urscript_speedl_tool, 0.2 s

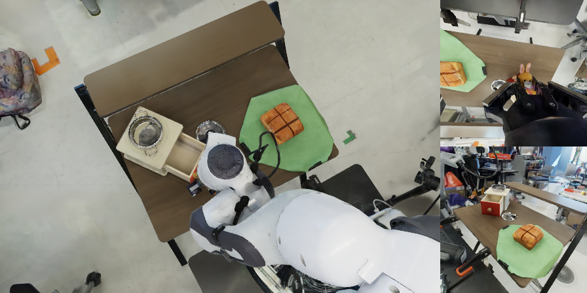R -32 1038 213, -12 99 10, -81 -4 -58, 34. Camera 1197, 0 96 28, 100 0 0

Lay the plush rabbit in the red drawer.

speedl(in_tool([-0.141, -0.003, 0.022, -0.09, -0.14, -0.67]), a=5)
rq_move(255)
